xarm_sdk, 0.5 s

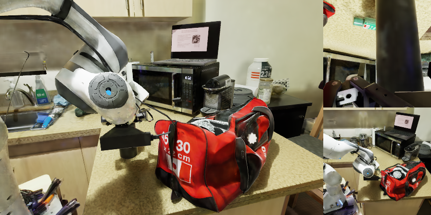R 392 32 160, 48 68 -55, -82 57 -1, 88. Camera 89 -506 427, 62 70 -34, 74 -67 -3
arm.set_servo_cartesian([391.9, 31.8, 160.3, -178.9, 56.5, -123.6])
arm.set_gripper_position(850)

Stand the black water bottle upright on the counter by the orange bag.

arm.set_servo_cartesian([353.6, -9.6, 212.6, -179.8, 56.6, -124.8])
